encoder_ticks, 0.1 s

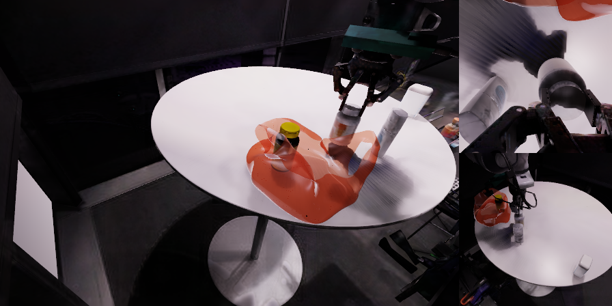R joints 2 15 -1 -133 4 146 64, 523 8 113, 0 0 -100, 91 42 0, 40. Camera 282 521 350, 64 -44 -63, -54 -84 4
2069,2217,2042,540,2098,3704,2777,40

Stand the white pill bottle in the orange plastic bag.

2081,2100,2043,552,2084,3576,2838,0
